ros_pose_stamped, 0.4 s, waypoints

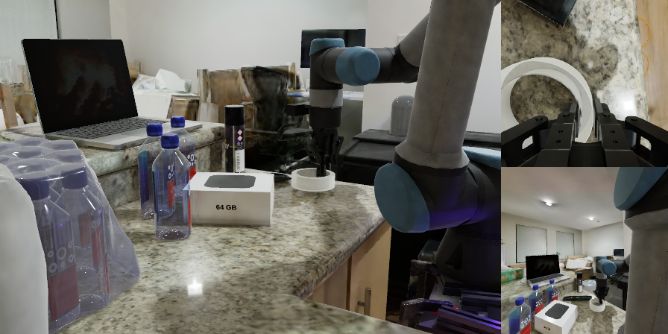R 299 -234 35, 0 0 -100, -52 -85 0, 13. Camera 246 921 325, 19 -95 -24, -98 -19 0
pose: {position: {x: 0.2991, y: -0.2337, z: 0.0352}, orientation: {x: -0.963, y: 0.270, z: 0.002, w: 0.001}}
gripper: {position: 0.0127}

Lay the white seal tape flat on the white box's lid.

pose: {position: {x: 0.3161, y: -0.2155, z: 0.1085}, orientation: {x: -0.963, y: 0.268, z: 0.001, w: 0.000}}
gripper: {position: 0.0003}
